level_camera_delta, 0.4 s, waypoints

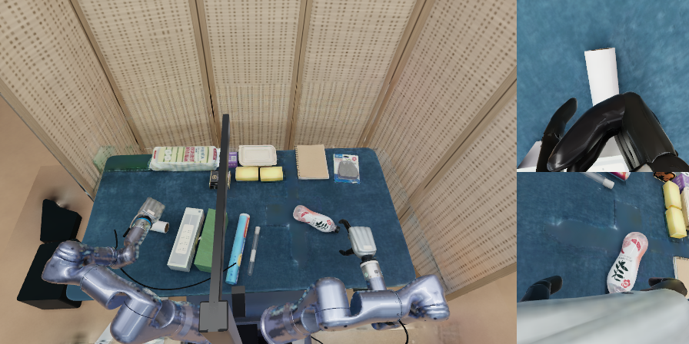R 317 1094 460, -54 75 38, 0 -45 89, 97, tips -12 76 137, -18 158 142, -26 78 89, -36 77 70, -51 83 61. L -432 1175 574, -2 100 0, 33 1 94, 63, tips 25 82 126, 42 135 141, 37 73 85, 46 78 65, 62 74 56. Camera 1272, 0 82 57, 100 0 0

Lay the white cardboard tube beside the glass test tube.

R500500500500500500501i500500500 L490544503500486498507t500500500i500500500
